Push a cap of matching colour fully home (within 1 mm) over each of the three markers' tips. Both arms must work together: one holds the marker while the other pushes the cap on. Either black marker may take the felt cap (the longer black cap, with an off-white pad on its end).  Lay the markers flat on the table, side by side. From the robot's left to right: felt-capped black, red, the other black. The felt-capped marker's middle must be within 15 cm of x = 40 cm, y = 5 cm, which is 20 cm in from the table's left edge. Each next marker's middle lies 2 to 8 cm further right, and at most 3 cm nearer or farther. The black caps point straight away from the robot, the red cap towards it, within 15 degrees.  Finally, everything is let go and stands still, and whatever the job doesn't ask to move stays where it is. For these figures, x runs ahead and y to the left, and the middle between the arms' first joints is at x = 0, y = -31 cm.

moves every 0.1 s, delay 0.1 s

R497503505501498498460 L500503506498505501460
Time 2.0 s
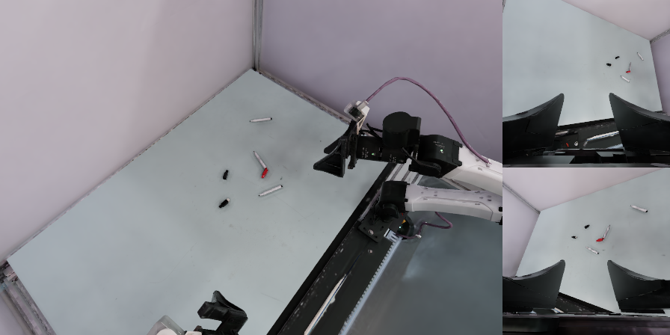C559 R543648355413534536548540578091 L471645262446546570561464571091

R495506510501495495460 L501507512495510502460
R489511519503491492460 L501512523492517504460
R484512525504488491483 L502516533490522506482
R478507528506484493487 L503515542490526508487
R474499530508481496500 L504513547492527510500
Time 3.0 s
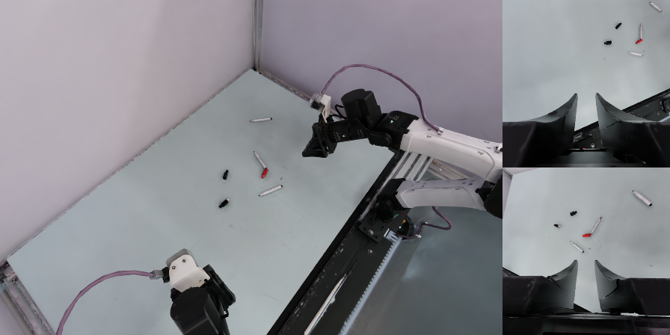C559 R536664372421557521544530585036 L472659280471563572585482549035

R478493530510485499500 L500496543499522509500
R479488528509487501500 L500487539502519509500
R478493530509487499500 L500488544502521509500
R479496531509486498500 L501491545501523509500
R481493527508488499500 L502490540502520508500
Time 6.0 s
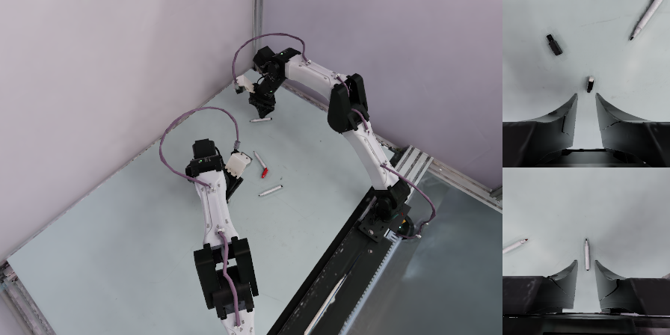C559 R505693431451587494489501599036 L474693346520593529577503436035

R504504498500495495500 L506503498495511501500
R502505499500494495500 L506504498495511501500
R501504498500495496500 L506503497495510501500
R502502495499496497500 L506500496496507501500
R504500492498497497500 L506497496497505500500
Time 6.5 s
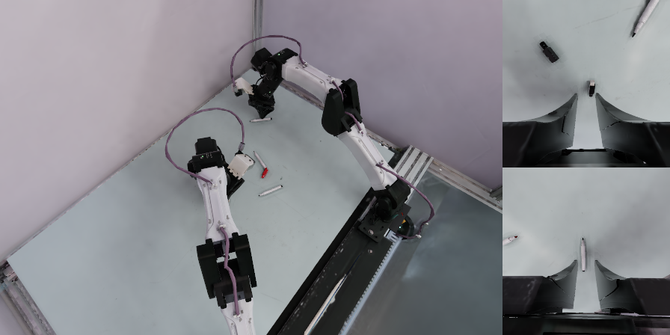C559 R505696433455589494486500599036 L474696347521595524571502429035

R502497493499497498500 L505495496498504500500
R501497493499497498500 L505494498499503500500
R500497494 L505495499499503500500
R499496495 L504496499
R499498495 L503498499
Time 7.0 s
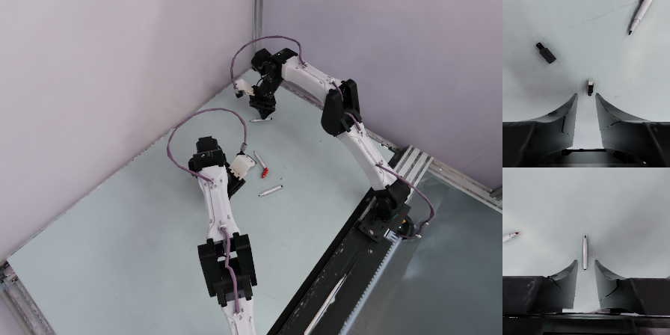C559 R506695432457590493484501599036 L475695347521595521569501427035

R499500496 L502500498
R499501497 L500501498
hold
hold
hold
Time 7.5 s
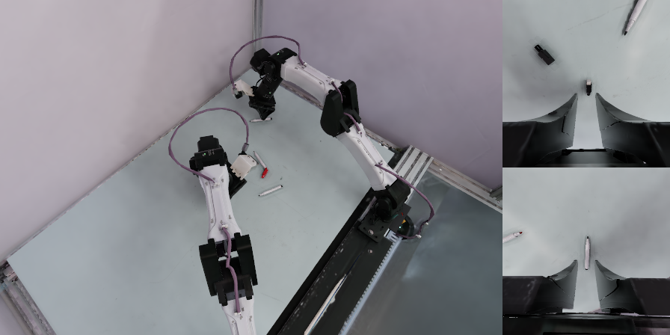C559 R506695431458590491483501598036 L476695346522595520568500426035

hold
R500503502500502501500 L501502500
R501505503500504501500 L503503500
R500510503500503501500 L504503500
R499508505502503503500 L505504500501500499500
R496502508504503504500 L504503501
R496500508504503504500 L503501502
R496500508504503504500 L502500505504499500500
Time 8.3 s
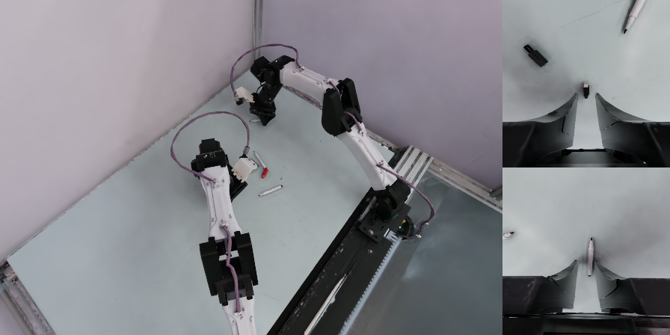C559 R507702429459591489483504598036 L476698345522596518567498426035

R496502508503503503500 L502503506504499500500
R497502507503502503500 L502505505504499500500
R497502507502502503500 L502503506504500500500
R498502505501502502500 L501500507505500500500
R498502505501502502500 L502501507504499500500
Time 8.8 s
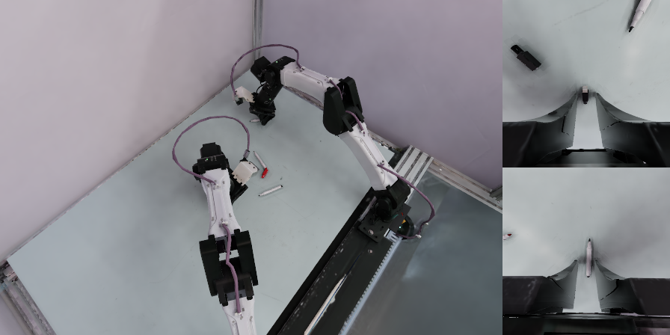C559 R506702430458590491483502599036 L477702344522596517567497426035

R498502505501502502500 L501501507504499500500
R499502504 L502501507504499500500
R500502503 L502501507504500500500
R500502503 L502501507504500500500
R500502503 L502501507504499500500
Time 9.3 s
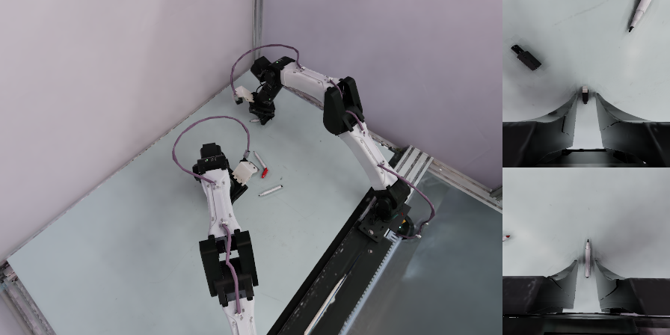C559 R506702431457590492484501599036 L477702344522596518567498426035

R500501503 L501501507504499500500
R501501502500501500465 L501501506503499500500
R501501501500501500465 L502501506
R502501500499501500477 L502501504
R503501499499501499493 L502501504
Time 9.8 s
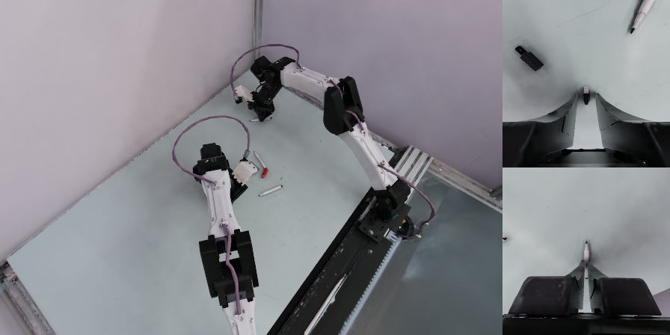C559 R505702432456589494485499599008 L476702345522596519567500426035

R503501498499500499493 L502501504502500500464
R502501498499500499493 L502500504502500500464
R502500498 L501501503501500500477
R502500498 L499500500500500500489
R502496498 L499500499500500500489
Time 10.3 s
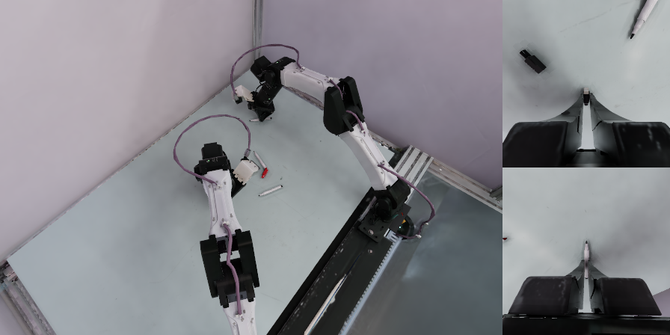C559 R505702432456589494485499599008 L477702346522595521568501426011

R502493498 L499500499500500500489
R502486498
R502478498 L499499499
R501473499498501501493 L499496499
R498471501497501503493 L499492499
R498470496494501505493 L499485499
R499469488491501506493 L499478499
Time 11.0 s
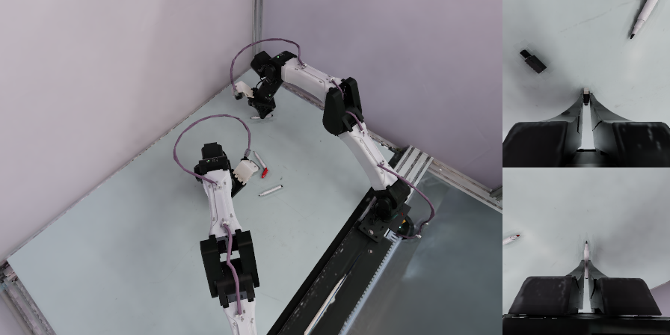C559 R505696431456590492486501599008 L477702346522595521568501426011

R502474482490501505493 L499478499500498499490
R501475482492501505493 L499479498499496499490
R498474486495500505493 L500486494498495498490
R497470488497500506493 L500487493497494498490
R494463492500500508493 L500487494498494498490
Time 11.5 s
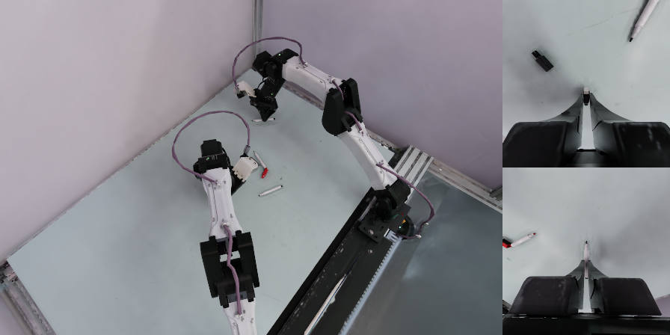C559 R507696426456588482488514598008 L477699348521595523569502427011

R495461493500500508493 L500487494498493498490
R494460494501500508493 L500487494498493499490
R493462498503500508493 L500487494499494499490
R493465498503500507493 L499487495499495499490
R494467499503499507493 L499486495499496500490
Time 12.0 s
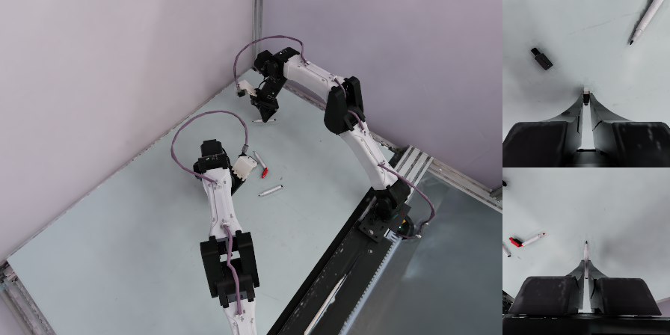C559 R508693423455587479489518598008 L477700347521595523572501431011

R493469501504499507493 L498483496
R494469502504499507493 L498483497
R494469502504499507493 L498484497
R494471502504499507493 L498484498
R495479502503499505493 L498484500
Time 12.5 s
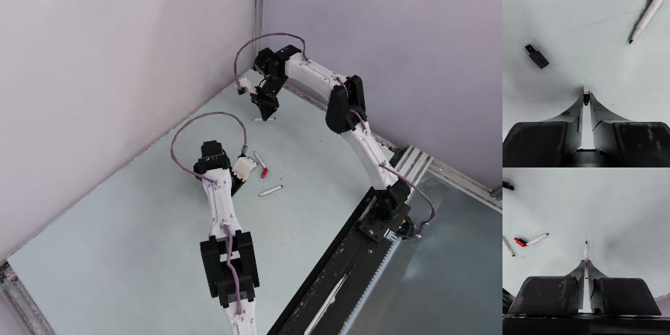C559 R507689423453586480489516598008 L478700346522595522574498433011

R497490501501499503493 L497486501
R499501501 L498491501
R500506501 L499498500
R500507501 L500503500
R500507500 L500506499
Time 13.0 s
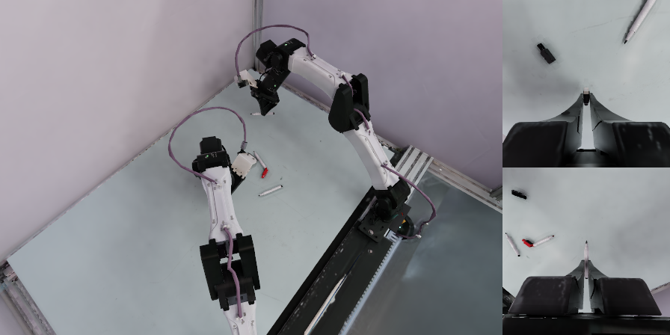C559 R506683423449584482488514598008 L477694346520595524574501433011

R501509500 L500506499
R501512499 L500506500
R501512499 L500505500
R501510499 L500505500
R501505500 L500505500
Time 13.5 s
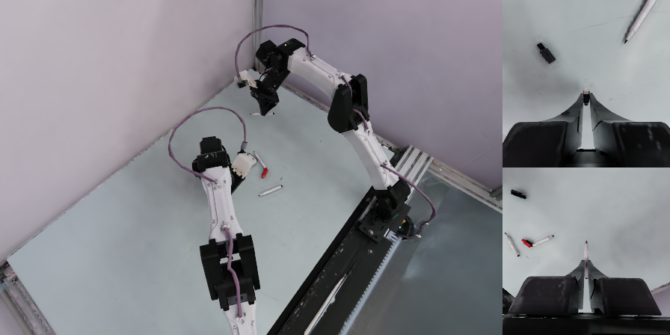C559 R506685423449584481488514598008 L477694346520595524574501433011

L500505500
L500505500
L500505500
L500505500
L500505500
R501493489498501501493 L500501499500493498490
R502487477494501502493 L500497499500485497490
R504483467491502503493 L500493498501477497490
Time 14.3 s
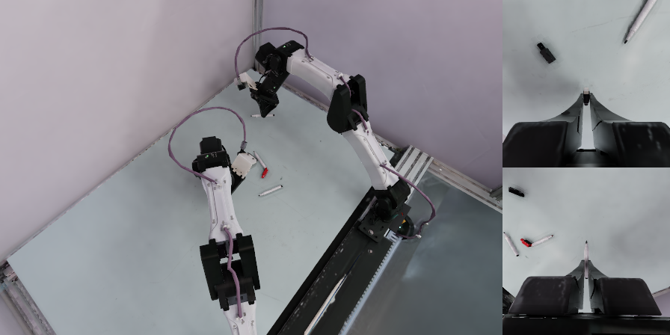C559 R508688421452585477488519597008 L477695346520595524577500436011

R500470464492503506493 L500488496501473497490
R495464462493503509493 L499481496503470497490
R492464460492502509493 L497470499506469498490
R491471457491501508493 L496465499508469498490
R492477456490501507493 L495467498508469499490
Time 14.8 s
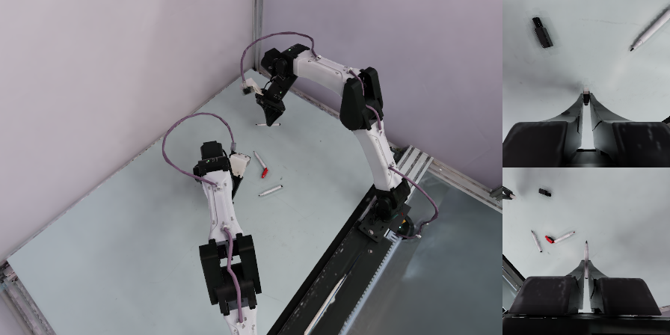C559 R510682408449580469489530595008 L478695343515595527593495463011

R495482454488501506493 L495471496507468498490
R495481454489502506493 L494476495506468498490
R495480455489502506493 L493478494506467498490
R495480454489501505493 L492478494506467498490
R494481454489501505493 L491478493506467499490
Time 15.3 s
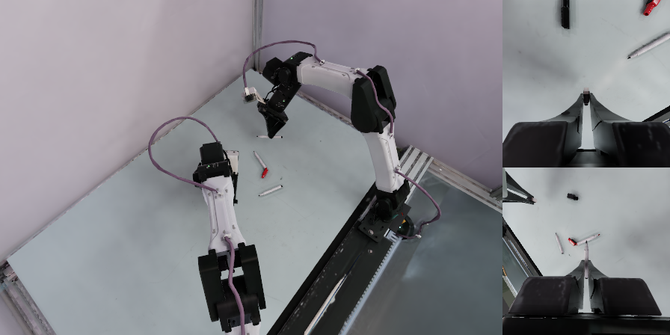C559 R511680394447574458490543590008 L478691339508595532600494493011

R495483453488501504493 L491477493507467499490
R496485452488501503493 L491478492507467499490
R496485452488500503493 L491479491507467499490
R497486453488500503493 L490480491507467499490
R497487453487500503493 L490482490507467499490
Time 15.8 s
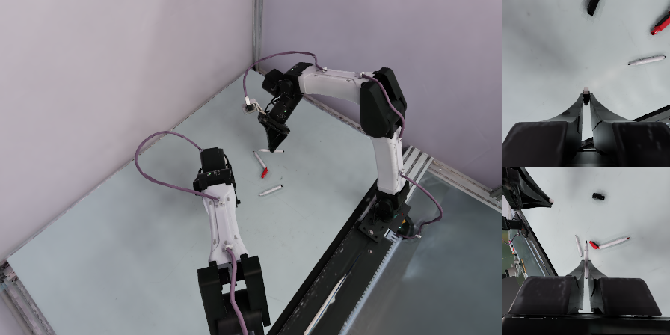C559 R512678378448568448490556583008 L478688335498594534596492527011

R498488453487500502493 L491483490507467499490
R497489453487500502493 L491484490507467499490
R497489452488500501493 L491484490506467499490
R497490452488499501493 L491485489506467499490
R497490453488499501493 L492486488506466500490
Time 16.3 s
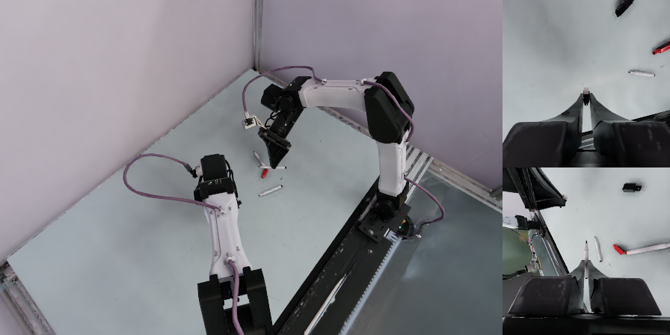C559 R512677362450560438491567573008 L478686330489594533580489559011

R497491453487499501493 L493487486506466500490
R497493453487499500493 L493488486506466500490
R497494453487499500493 L495488487506467500490
R496494454487499499493 L496489488506467500490
R496494454487499499493 L498491487505468500490
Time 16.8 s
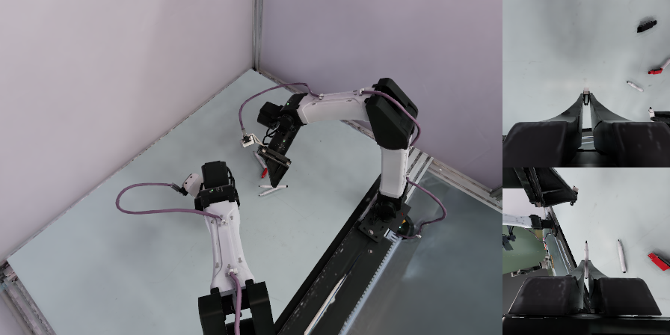C559 R512679344454552428493578562008 L477685324478594528550486585011

R495495455488499499493 L499493485504467500490
R494496455488499499493 L502494483503468500490
R493498457488499499493 L505496483503469500490
R491498462489499500493 L505496484502471500490
R492497470490499500493 L504496486502476500490
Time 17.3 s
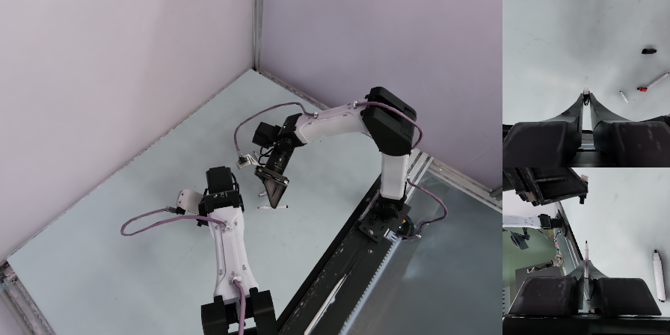C559 R511681331459546422497585552008 L479685321472593522521483596011

R491499476492499501493 L503496489502480501490
R492502480493499500493 L502496489501484501490
R494506481493499499493 L502496489501486502490
R497508482494499498493 L502496490501489502490
R499509484494499497493 L501496490500491503490
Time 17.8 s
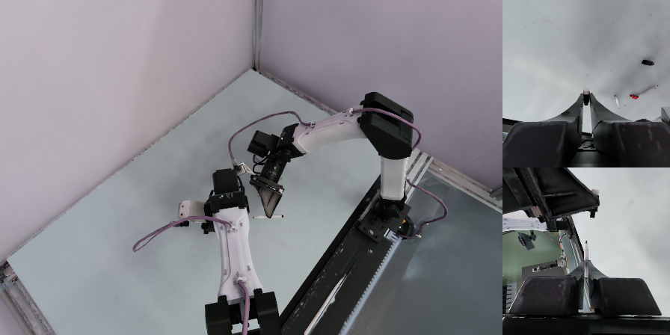C559 R508681324459541419496588547008 L481686320470594518501481598011

R498508487495499498493 L501496490500493503490
R497509489496499499493 L501495491500495503490
R497510489497499499493 L501496491500497503490
R498508490497498499493 L500496491499498503490
R500506490497498500493 L499496490499498503490
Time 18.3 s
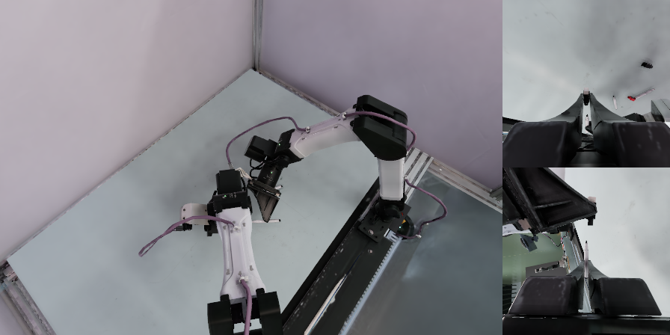C559 R506683322459540418497589545008 L482686320470594517495481598011

R501505492 L499495491499498503490
R501502493 L498495491500499504490
R501501492 L498495492500499504490
R502502492 L498495492500499504490
R502502492 L498494495500499503490
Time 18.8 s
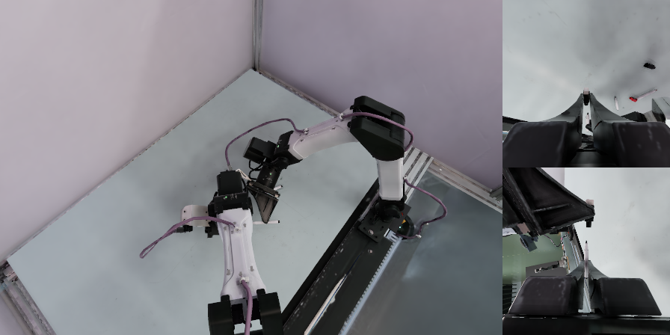C559 R505684322459540418497590544008 L482686318469594516495482598011

R503502493 L498495497
R503503496 L499499497
R502502498 L500501498
L500501498
hold
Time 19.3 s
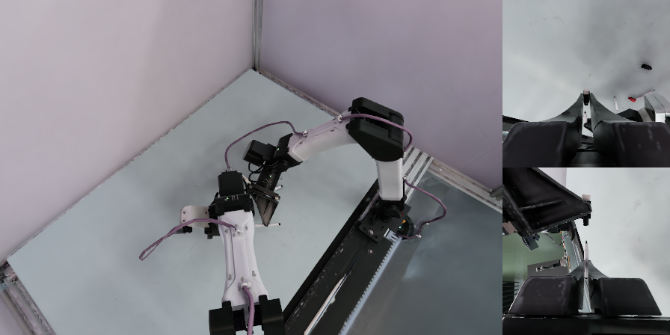C559 R506684320460538416496591542008 L481685318466593516494481598011

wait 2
L505502499
L508503499500499499490
L510503499
L510501501
L509499501
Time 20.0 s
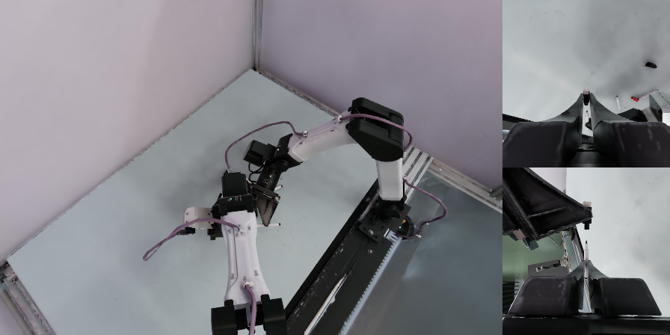C559 R506684320460538416496591542008 L484686317467593515494482598011

L509499501
L509499501
L507499500
L504499500
hold
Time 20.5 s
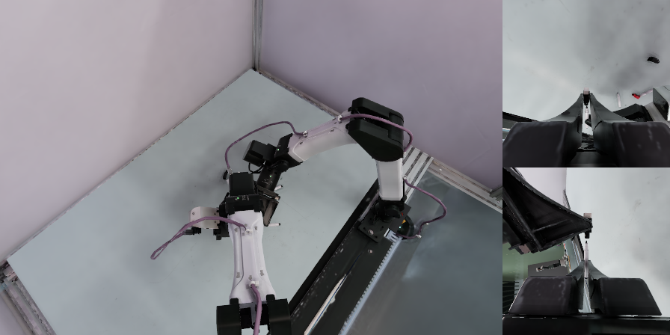C559 R506684320460538416496591542008 L487686317467593515494482598011

hold
hold
L500499501
L500499501
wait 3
L501499502
hold
L500499502
L500499502
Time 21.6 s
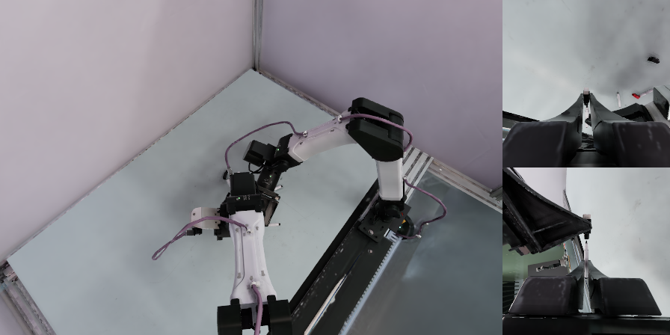C559 R506684320460538416497591542008 L487686317467593515493482598011

L500499502
L499499502
L499499502
L500499502
hold
L500499502
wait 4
L501501500
L503501500
L504501500
L505501500
L506501500
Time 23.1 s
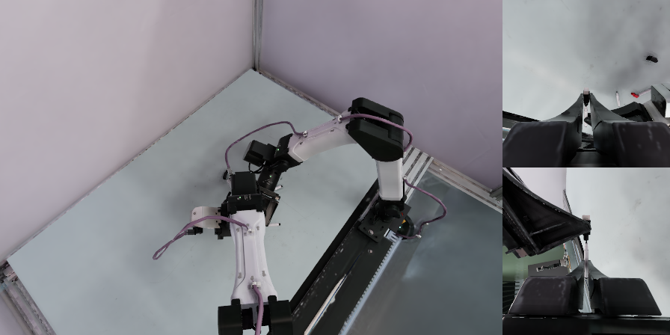C559 R506684320461538416497591542008 L488685318467593515493481598011

L507501500
L508501500
L509501500
R498499502501500501493 L513501501500501498490
R495498503502501503493 L518502502500502496490
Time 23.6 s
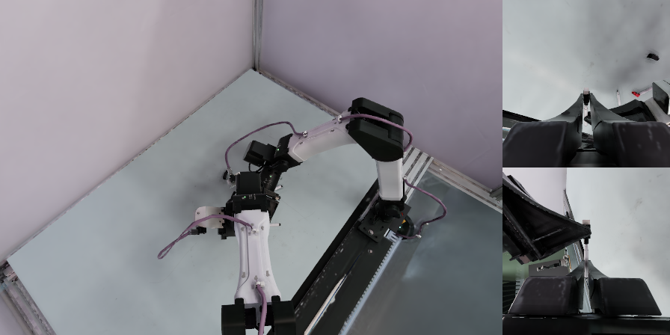C559 R506684319461537416497591542008 L490685317465593515493481598011

R494498503503501503493 L520502502501502495490
R492498504503501504493 L522501503501503495490
R492498504503501504493 L517502503501502495490
R492498504503501504493 L517502503501502495490
R491497505504501505493 L519502503501503494490
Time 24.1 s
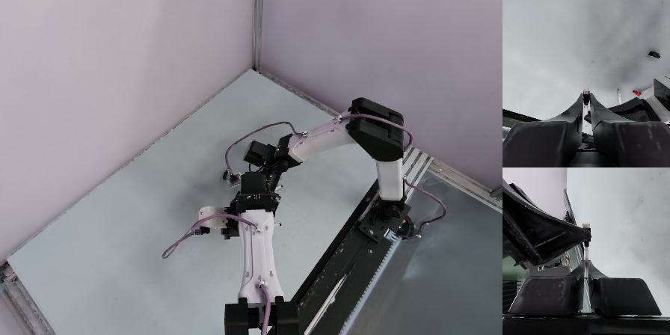C559 R506684319461537416497591541008 L491685317464592515493482598011

R489497506504501506493 L522502503501504493490
R489497506504501506493 L522502503501504493490
R489497506504501506493 L522502503501504493490
R489497506504501506493 L522502503501504493490
R489497506504501506493 L522502503501504493490
R490497505504501505493 L518502503501503493490
R491498505504501505493 L514502503501503494490
R492499504503501504493 L510501503501502495490
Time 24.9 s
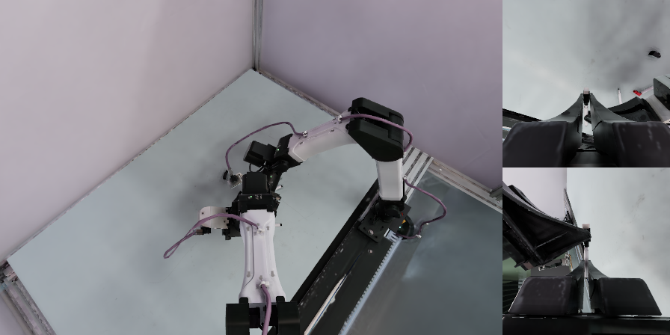C559 R507684319462537415498591541008 L492685317464592515493482598011

R494500503503501503493 L507501502501501496490
R496500503503501502493 L504501502501501497490
R496500503502501502493 L504501502501501497490
R496501502502501502493 L504501502500501497490
R496500503502501502493 L504501502501501497490
R496500503502501502493 L504501502501501497490
R496500503502501502493 L504501502500501497490
R496500503502501502493 L504501502501501497490
R496501502502501502493 L504501502501501497490
R496501502502501502493 L504501502500501497490
R496501502502501502493 L504501502500501497490
R496500502502501502493 L504501502
R497500502 L504501502
R498500502 L504501501
R498500502 L504501501
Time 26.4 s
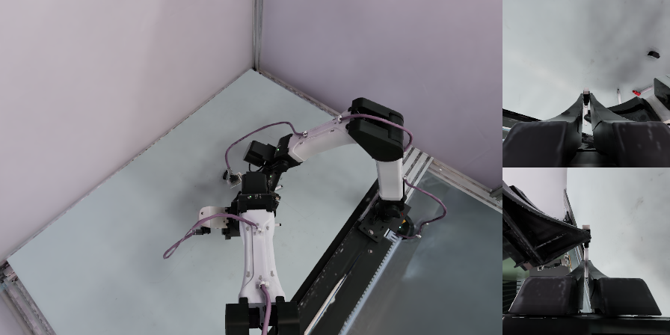C559 R506684319461537416497591542008 L492685318465592515493481598011

R500501501
hold
hold
hold
hold
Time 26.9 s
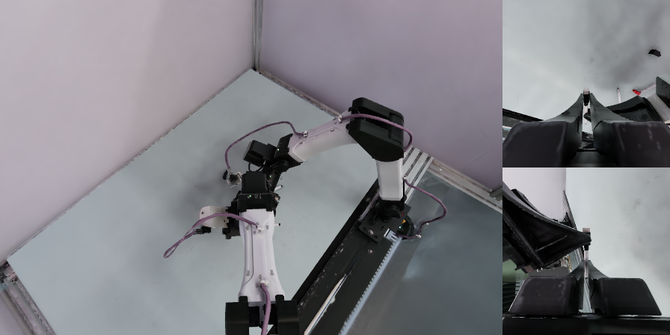C559 R506684320460538416497591542008 L492685318466593515493481598011

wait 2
R500500500500500500531
R500500500500500500531
R500499501500499500527
R506496499497498497500 L487501496499498507490
R506493504496498497500 L484501497499497508490
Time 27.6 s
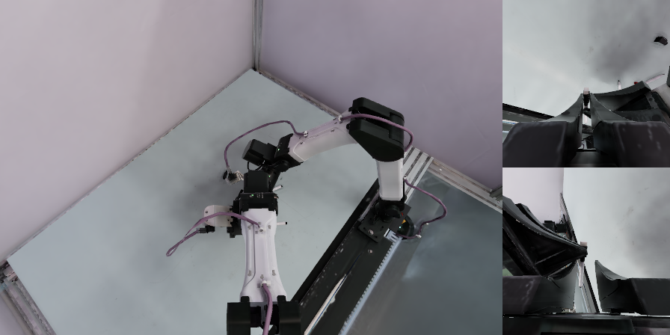C559 R504685321458540419495589546038 L497685319474595517494481598011

R505490509496498497500 L484501497499497508490
R504486516496498497500 L484501497499497508490
R505485521495499496500 L485501497499497507490
R509487517498495496500 L487501497499498506490
R513492510500491495500 L491502497499498505490
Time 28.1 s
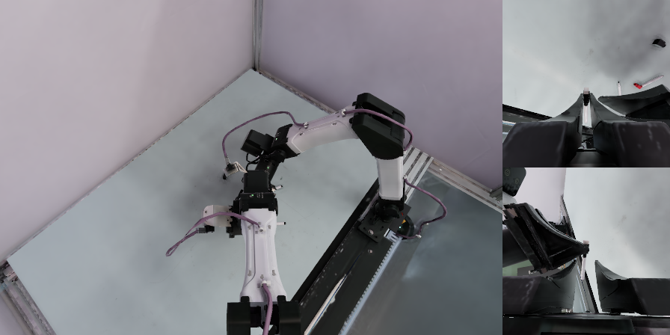C559 R502681327456541420491587549038 L496685319471594517494481598011

R515493508505486496500 L490502497500499503490
R517494510509483496500 L489502497
R519494516512482496500 L486498497499503501490
R522495520513481496500 L482491497498507501490
R525498523514481495500 L472484494498511501490
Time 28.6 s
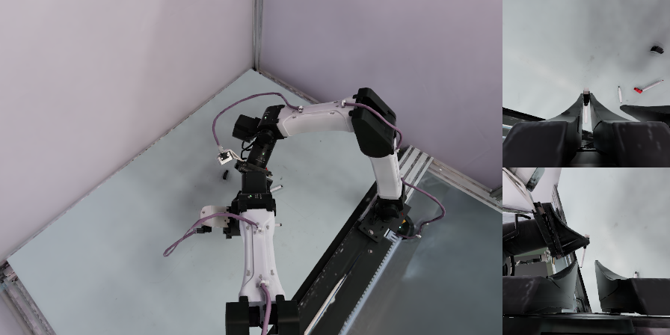C559 R500674334463550422476576560038 L492685318467593515495482598011

R527501526514481495500 L465477492498515501490
R526504516508486492500 L473477494499513500490
R526506514507487492500 L473475493500514499490
R525508514507487492500 L474475492501516499490
R521507514506488493500 L476478491501516498490
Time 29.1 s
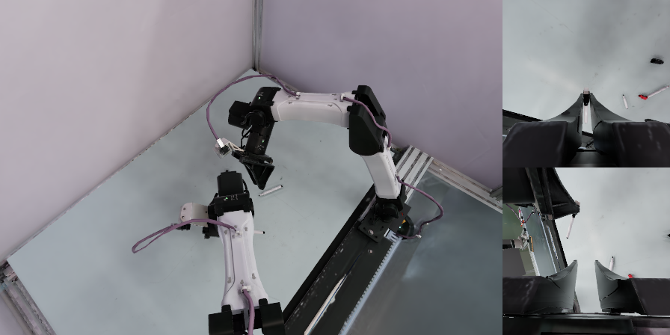C559 R501672345472565429461559570038 L480683314466593513507488599011

R519507517507487495500 L469480488501516498490
R520509519508487495500 L468483487501517498490
R519510516506488494500 L474486489501516498490
R519512517507487494500 L471490488501517499490
R519514517508486495500 L470493487501518499490
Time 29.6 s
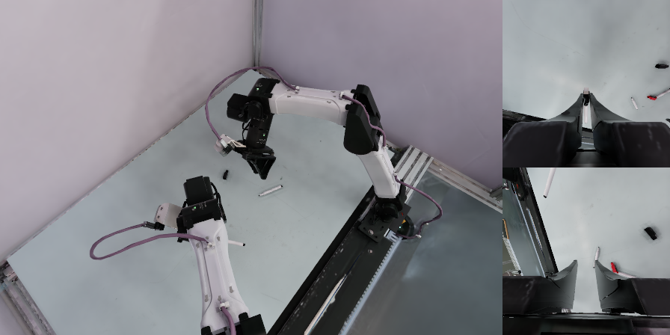C559 R502673354478575438448544573038 L466679308468594514520493598011

R519514514506488495500 L474495489502517499490
R519516515507487495500 L471499486502517499490
R519518516508487496500 L470502486502518499490
R518518513507488495500 L475501490503517499490
R517522513508488496500 L472505490503517500490
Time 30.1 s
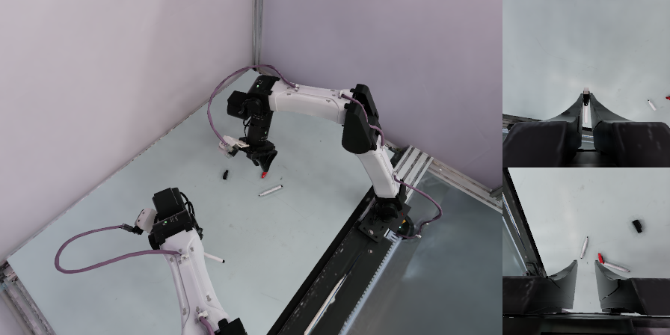C559 R504676362483584449436530571038 L454681300471595514535497594011

R517526512509487497500 L472510490503518500490
R517524510508488497500 L476512492503517499490
R515522510509487499500 L475519492502517499490
R512518509510487501500 L477525494502517499490
R512515506510488502500 L481529496501517499490
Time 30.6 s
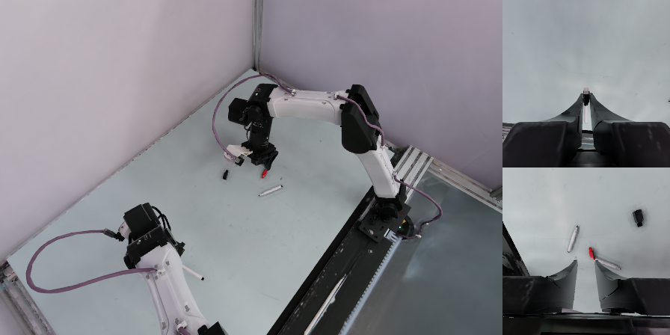C559 R506687368488591460426518565038 L442685293472595517550499586011

R511513504510489502500 L486531498501515499490
R509511502509489502500 L489527502503513499490
R507510499507489501500 L492523505504511499490
R506509496506490500500 L493521505504509499490
R507508493504491499500 L494518505504507499490
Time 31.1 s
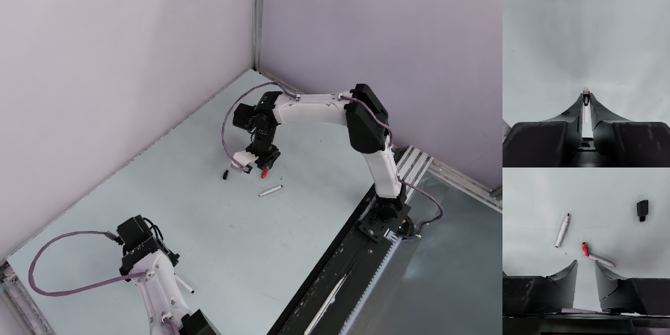C559 R507692372486595472419505558038 L437695290474595517561502580011

R509507491503493498500 L496516505504505498490
R510505491502493498500 L498514506504504498490
R510504491502493498500 L499514506504503498490
R510504490502493498500 L500515505504502498490
R510505490502493498500 L500515504504502497490
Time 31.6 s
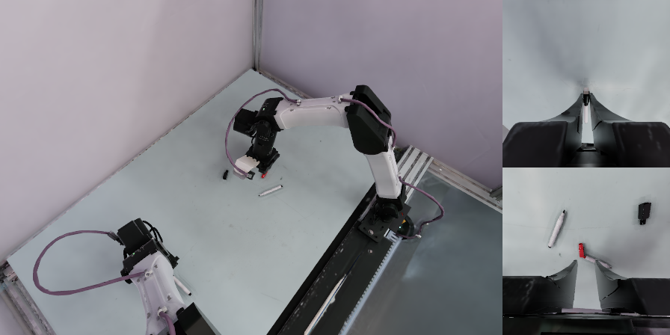C559 R507695373485596478415500553038 L436698290474595518563503578011

R510503489501495497500 L500512504504501497490
R511502489499496496500 L500508505505501497490
R511501490498497496500 L501506505505501498490
R512501489497497495500 L501505505504501497490
R513501488497498495500 L502505505504501497490
